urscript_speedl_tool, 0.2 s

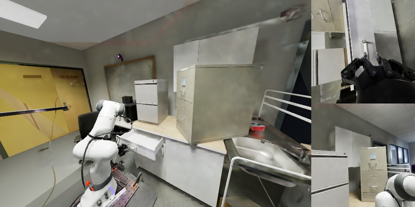R -342 730 853, 77 33 55, -27 94 -19, 42. Camera 637, -1 23 97, 100 4 0

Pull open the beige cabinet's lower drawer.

speedl(in_tool([-0.001, 0.000, 0.001, 0.00, 0.00, 0.00]), a=5)
rq_move(134)
